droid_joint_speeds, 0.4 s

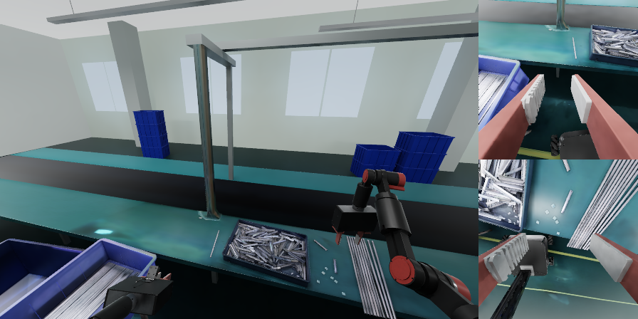R joints 166 -82 -69 -41 -20 115 -22, 592 -441 227, 0 1 -100, 0 -100 -1, 70. L joints -71 -101 134 -137 40 77 -15, 469 263 191, 78 -8 -61, -10 -99 1, 30. Torso joints 567. Base. Head 0 21. Camera 91 -1 774, 93 0 -36, 0 -100 0

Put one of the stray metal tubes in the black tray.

[0.00, 0.00, 0.00, 0.00, 0.00, 0.00, 0.00, 0.00, 0.00, 0.00, 0.00, 0.00, 0.00, 0.00, 0.00, 0.58, 0.000, 0.041, -0.028, 0.039, 0.00, 0.00]
